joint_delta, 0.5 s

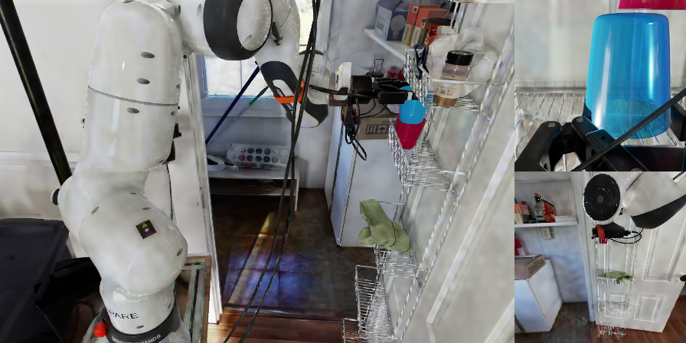R joints 42 20 7 -107 -111 107 131, 640 399 411, 97 -26 6, 26 97 0, 71. Camera 179 -369 669, 6 84 -54, 100 -7 1

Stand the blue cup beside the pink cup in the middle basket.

R459420484391483561545460
